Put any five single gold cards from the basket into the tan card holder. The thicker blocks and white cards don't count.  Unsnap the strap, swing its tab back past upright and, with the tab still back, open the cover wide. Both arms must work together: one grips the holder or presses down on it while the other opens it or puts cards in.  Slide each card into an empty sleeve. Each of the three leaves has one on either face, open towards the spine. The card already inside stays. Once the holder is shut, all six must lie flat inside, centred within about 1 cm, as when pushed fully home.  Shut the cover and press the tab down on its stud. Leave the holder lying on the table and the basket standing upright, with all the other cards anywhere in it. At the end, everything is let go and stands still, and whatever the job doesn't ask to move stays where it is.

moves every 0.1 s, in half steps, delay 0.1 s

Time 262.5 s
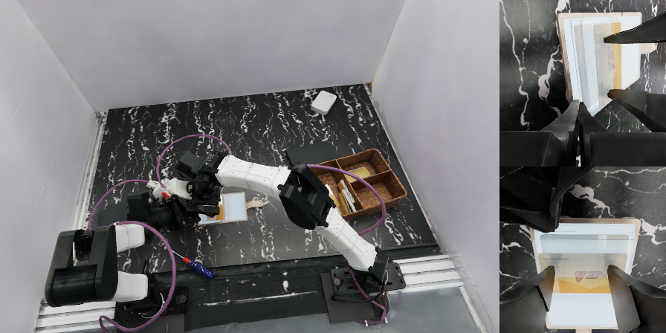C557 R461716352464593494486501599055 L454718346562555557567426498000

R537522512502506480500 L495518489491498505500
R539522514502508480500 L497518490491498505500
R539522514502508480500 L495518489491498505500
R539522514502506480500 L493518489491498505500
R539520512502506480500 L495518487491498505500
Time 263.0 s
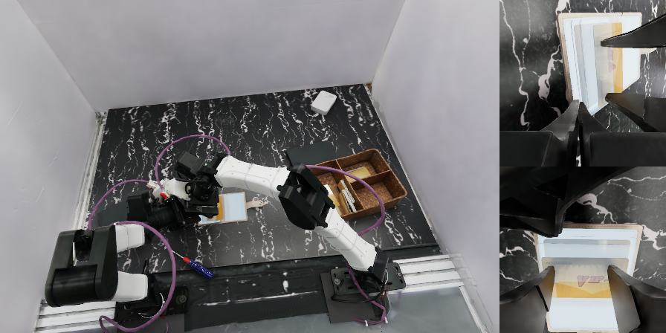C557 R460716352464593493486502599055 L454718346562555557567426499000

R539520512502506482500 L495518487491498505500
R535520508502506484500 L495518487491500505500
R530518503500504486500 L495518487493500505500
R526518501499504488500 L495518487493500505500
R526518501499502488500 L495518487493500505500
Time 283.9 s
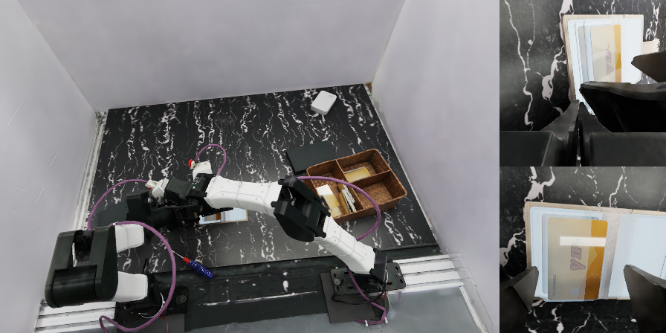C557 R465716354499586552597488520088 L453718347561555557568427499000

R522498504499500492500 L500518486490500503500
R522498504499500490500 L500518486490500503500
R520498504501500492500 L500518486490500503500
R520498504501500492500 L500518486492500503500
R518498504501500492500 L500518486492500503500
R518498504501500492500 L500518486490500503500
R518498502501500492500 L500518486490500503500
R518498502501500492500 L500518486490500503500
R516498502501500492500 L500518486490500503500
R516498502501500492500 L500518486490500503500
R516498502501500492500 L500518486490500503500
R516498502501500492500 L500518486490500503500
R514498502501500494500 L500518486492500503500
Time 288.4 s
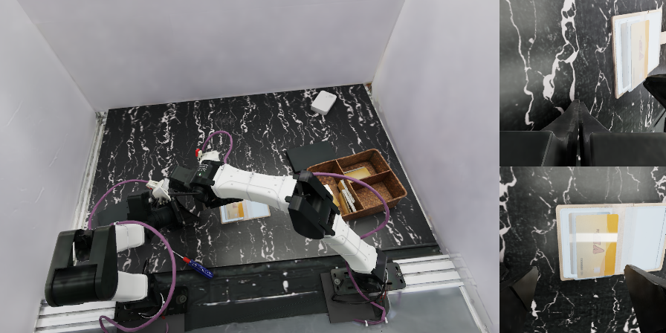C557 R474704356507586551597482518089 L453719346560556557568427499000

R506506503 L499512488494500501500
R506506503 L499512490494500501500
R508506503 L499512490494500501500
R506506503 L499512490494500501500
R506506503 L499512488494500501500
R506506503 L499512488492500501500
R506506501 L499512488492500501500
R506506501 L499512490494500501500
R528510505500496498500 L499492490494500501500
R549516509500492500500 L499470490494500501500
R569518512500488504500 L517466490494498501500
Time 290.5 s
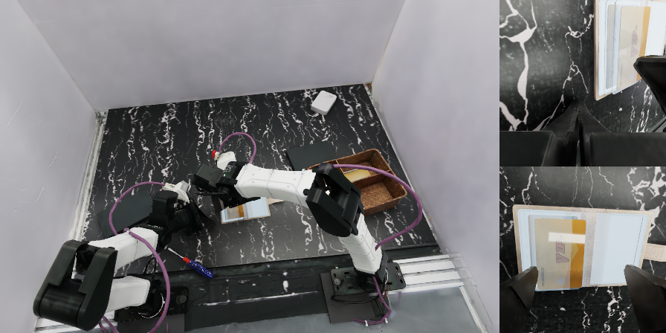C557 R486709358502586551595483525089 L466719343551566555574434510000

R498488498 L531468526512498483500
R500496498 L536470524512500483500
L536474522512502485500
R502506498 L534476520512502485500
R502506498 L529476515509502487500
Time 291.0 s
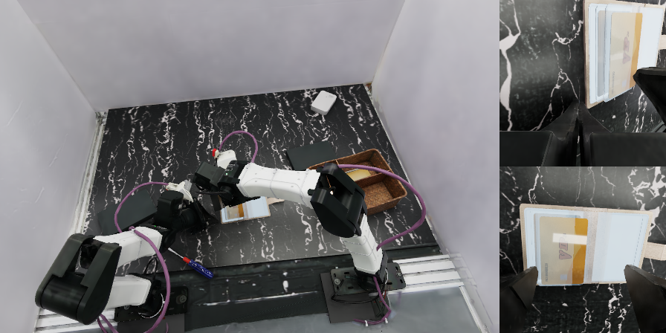C557 R486707358500586551595485526089 L469719345552564557573432510000

R500504500 L523476513507502487500
R500504500 L519476510507502489500
R500504500 L517476510505502489500
R500504500 L517476510505502489500
R500504500 L517478508505502489500
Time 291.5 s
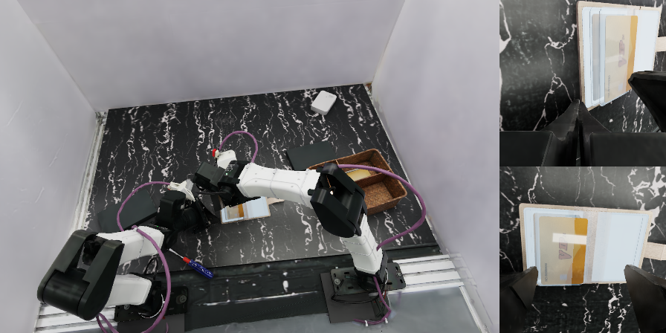C557 R486707358500586551595485526089 L470719345552563558573432510000

R500504500 L517478508507504489500
R500504500 L515478510507504489500
L513478509507504491500
L511478507507504491500
L509480507507504493500
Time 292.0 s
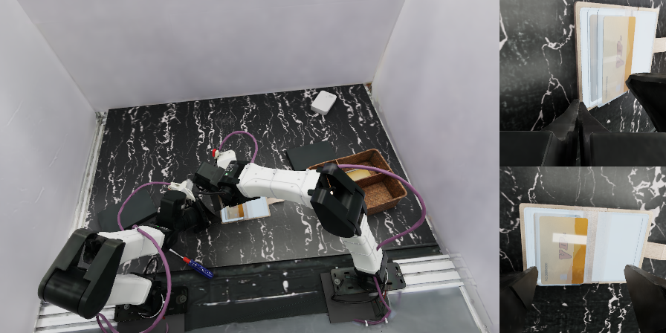C557 R486707358500586551595485526089 L471719346552562558571431510000

L507482507507502495500
L505488507504502496500
L504490504
L500492504
L500494504
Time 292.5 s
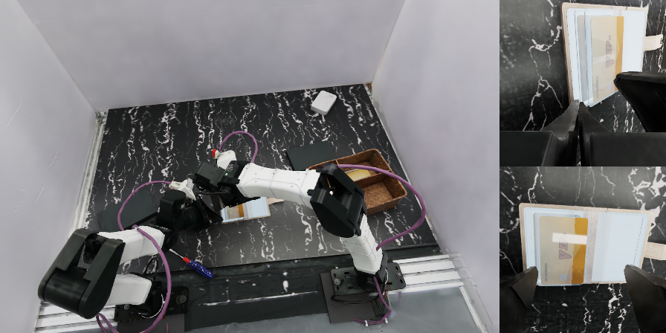C557 R486707358500586551595485526089 L472717346555560558569428508000

L500496504
hold
hold
hold
hold
hold
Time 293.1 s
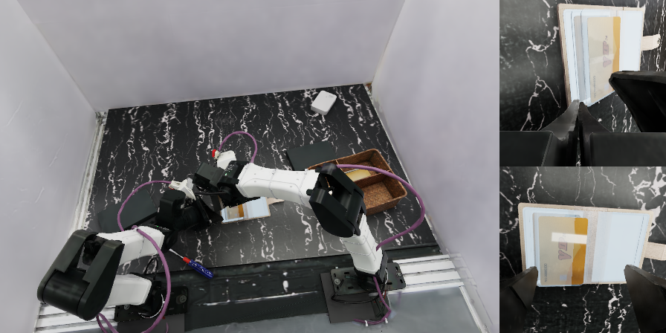C557 R486707358500586551595485526089 L472716346556559558569428507000

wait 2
L506502505
L509506507
L513510511
L509514511
L505516511
L501512510
L499512506
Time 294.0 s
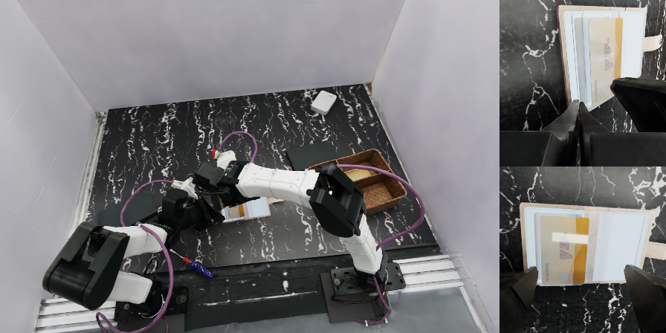C557 R486707358500586551595485526089 L474718347556559558569428507000

L498512502
L498512498
L496512498
L496512498
L496512496
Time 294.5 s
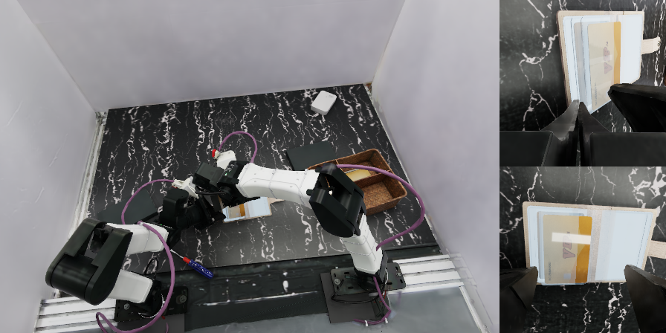C557 R486707358500586551595485526089 L474718348556558559568427506000

L497512494
L497510492
L497510492
L497510492
L497508492
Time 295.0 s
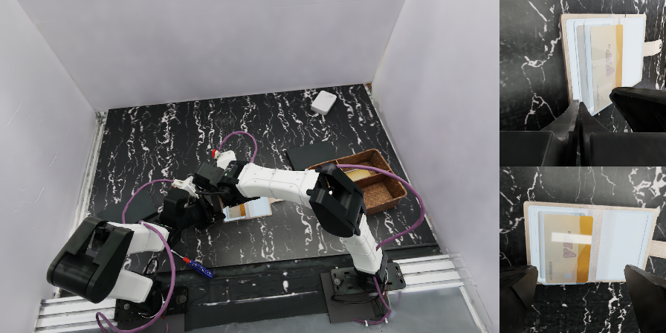C557 R486707358500586551595485526089 L474718349555558560569428506000

L497508490
L497508490
L497494492
L497480492
L497480492
L498482496
L508486503
L513488506506500499500
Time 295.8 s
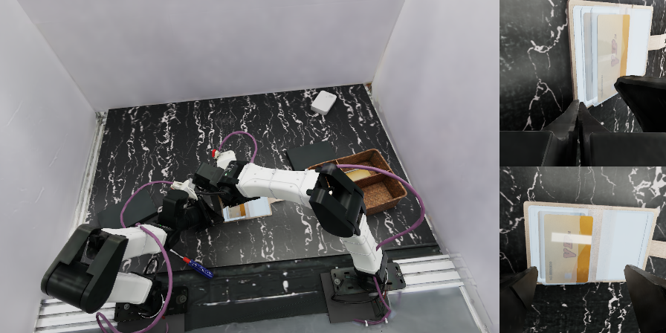C557 R486707358500586551595485526089 L473718346554561557570429509000

L513496506506500499500
L511502507506500499500
L507508509
L503512506
L502514502
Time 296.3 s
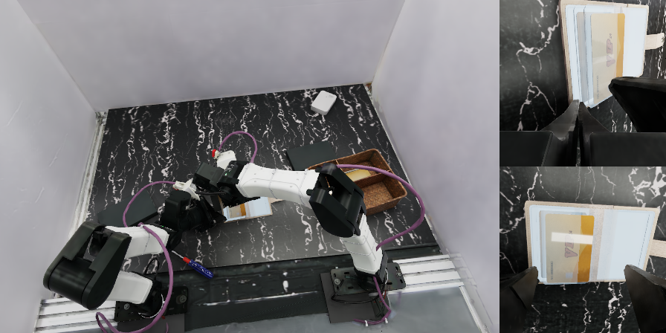C557 R486707358500586551595485526089 L475718347556559559569428507000

L498520500
L496526498
L494528495
L493526493495500506500
L491526491493500507500
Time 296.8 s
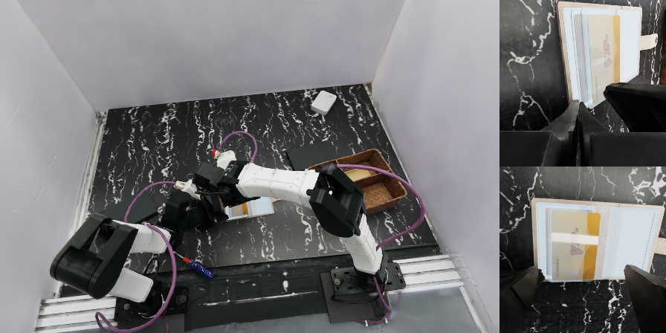C557 R486707358500586551595485526089 L476718348558555561566425504000

L489528491491498509500
L489528491491498509500
L489526491491498509500
L489526491491498509500
L489526491491498509500
L489526491491498509500
L489526491491498509500
L489526491491498509500
L489526491491498509500
L489526491491498509500
L489526491491498509500
L480526484491498509500
L468526476491498509500
L459526469491498509500
L454528463491500509500
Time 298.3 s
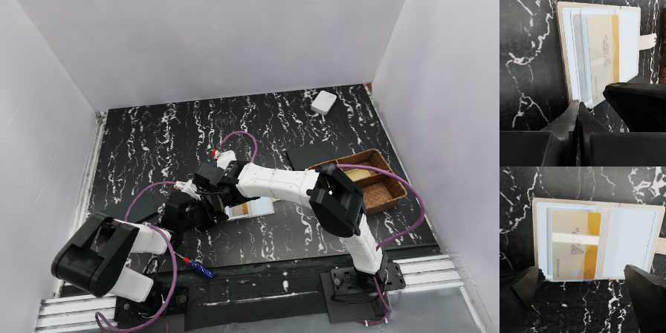C557 R486707358500586551595485526089 L476718348558554561566425503000

L450528460489500509500
L454522465491502509500
L458520465491504509500
L462520466491504509500
L467522468493504509500
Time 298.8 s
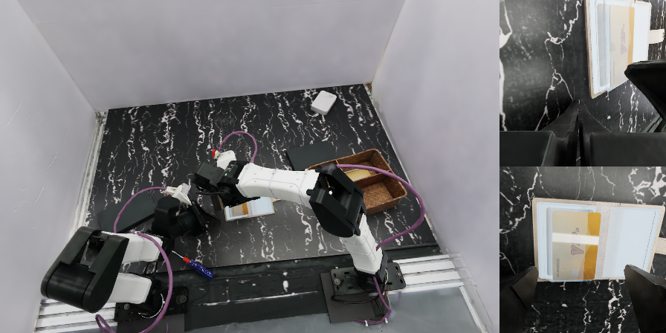C557 R486707358500586551595485526089 L468719344556555562567426506000

L477522471493504507500
L477522473493504507500
L477522473491504507500
L473520471491504507500
L473520471491502507500
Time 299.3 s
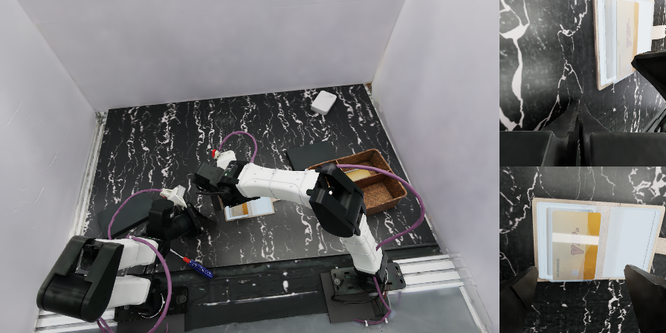C557 R486707358500586551595485526089 L466719342557555562567426505000

L477522473491502507500
L485520476491502507500
L488520481491504507500
L488520481491502507500
L488520481491502507500
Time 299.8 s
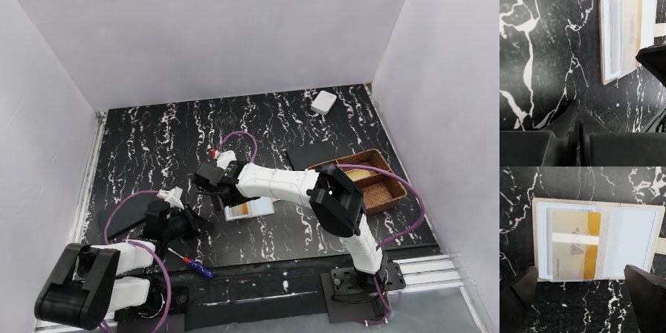C557 R486707358500586551595485526089 L464719341556555562567426505000

L488520481491502507500
L490520483491502505500
L492520483491502505500
L494518485492500503500
L495518487492500503500
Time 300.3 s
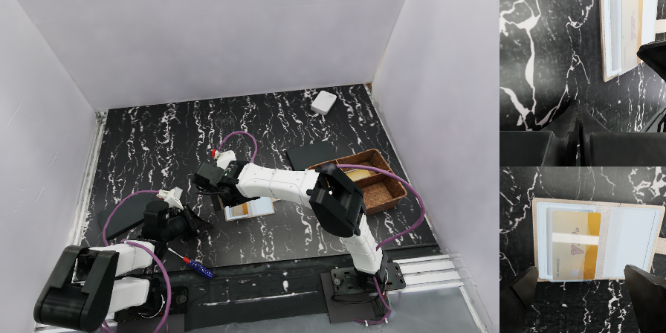C557 R486707358500586551595485526089 L464719341557555561568426503000

L495518487492498503500
L495516487492498503500
L495516487492498503500
L495518487492498503500
L495516487492498503500
L495518487492498503500
L495518487492498503500
L495516487492498503500
L495516487492498503500
R504504502498500516471 L495500487492498503500
R508508505495500530471 L495484489492498503500
R513512507493500544479 L495470489492498503500
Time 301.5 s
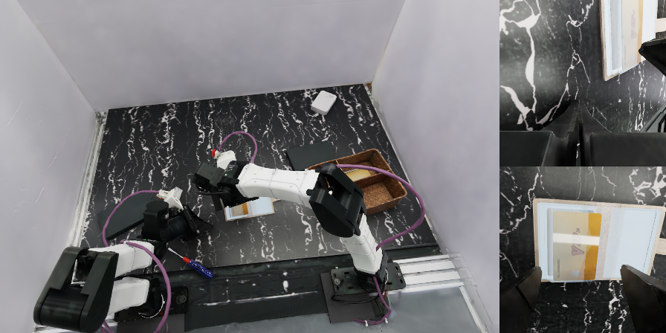C557 R487709357499586551595486526061 L463719339557557560569427504000

R507500513490500555500 L498454500
R488484519494500552500 L503456512
R476482517494498556500 L505456525506498497500
R475490511494496558500 L508456535513498493500
R483506504490494551500 L510454539517498492500
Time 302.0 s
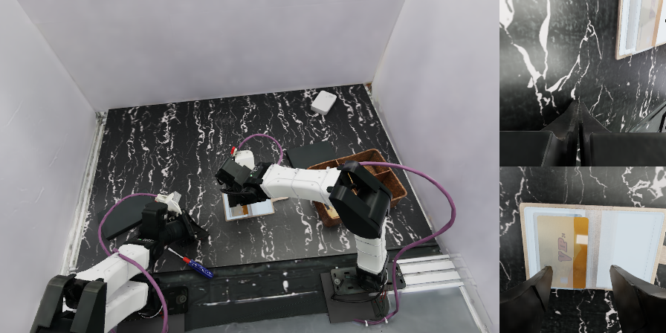C557 R490711359480586548597509524060 L462719334554565553572431512000

R483506506491496547500 L510454539517498492500
R473494511496496540500 L510454539519498492500
R469494505499494530500 L510454539519498492500
R472494499500494522500 L510456539519498492500
R478498500500496518500 L510460535517498492500
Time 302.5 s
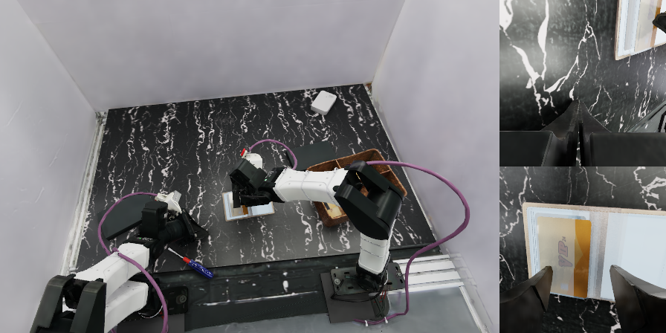C557 R490714360468583545594523524060 L462718335554564554571431511000

R486500498498498514500 L509468527515498494500
R490508497497498512500 L506478517511500495500
R490514495495498510500 L505488511508500497500
R490516495495498510500 L504494504
R495516493495498508500
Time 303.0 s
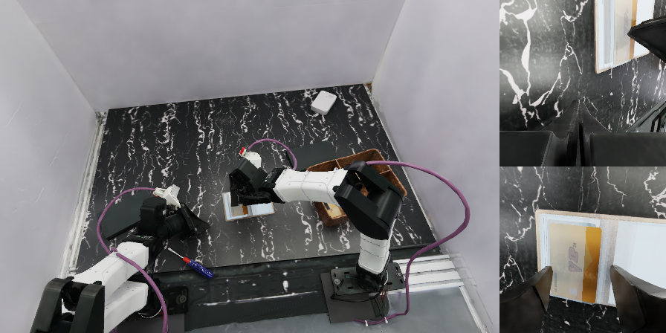C557 R488714361465582546593526524060 L463714339555559559569428508000

R497518492493498507500 L502504496
R499520492493498505500 L503504494
R499518492493498505500 L503506492
R499518492493498505500 L501506494
R499516492493498505500 L501506494
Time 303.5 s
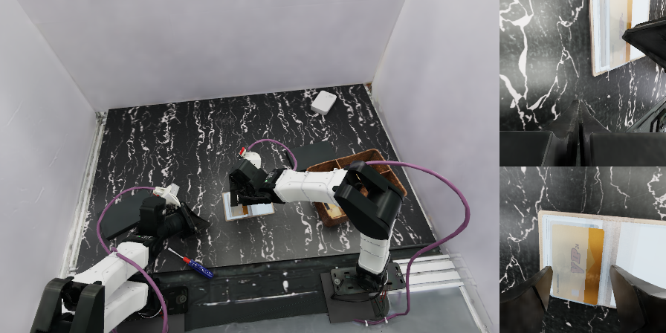C557 R488714361464581546593527525060 L463713340555558560569428507000

R498510496 L499506494
R496504500 L501506494
R496498502 L499506494
L501506494
L499506494
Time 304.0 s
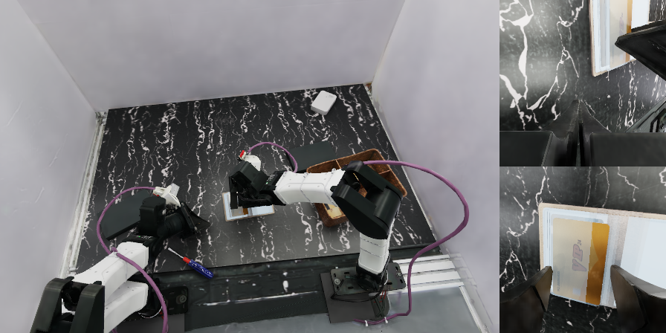C557 R487716359461581543592530526060 L463713340555558560569428507000

R504500502 L501506494
R504500502 L499506494
L501506494
L501506494
L500504496
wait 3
R496500502
R490500501
R480498500
R470496499
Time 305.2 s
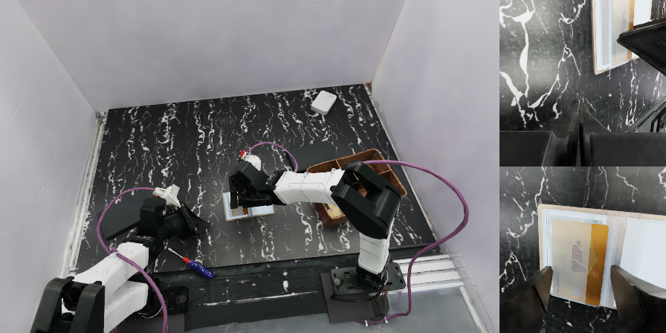C557 R487716359462582543592530525060 L463714339555559560569428507000

R462496500
R454496497
R451496493
R447496488
R447496488
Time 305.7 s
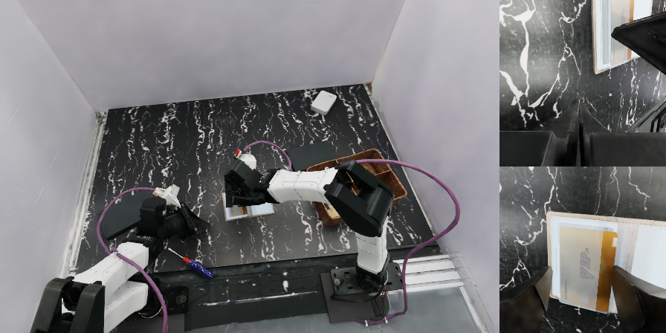C557 R483716360464582544593529524060 L463714339555559559569428507000

R449496486
R451496485
R459496485
R459496485
R457494485499496506500
